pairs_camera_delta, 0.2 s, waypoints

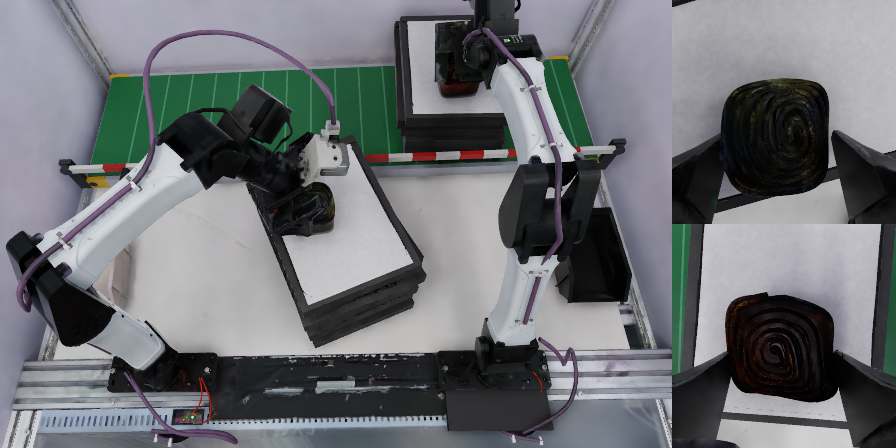R 246 -302 954, -3 -37 93, 100 -7 0, 83. L -50 -29 813, 65 30 70, 11 87 -48, 83. Camera 953, -4 -46 -89

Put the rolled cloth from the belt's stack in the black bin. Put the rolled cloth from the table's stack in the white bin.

R: position x=-2 y=-1 z=+15 rotation rx=-0.7 ry=+0.0 rz=+0.0 | L: position x=+1 y=-2 z=-1 rotation rx=+0.8 ry=+0.0 rz=-0.9
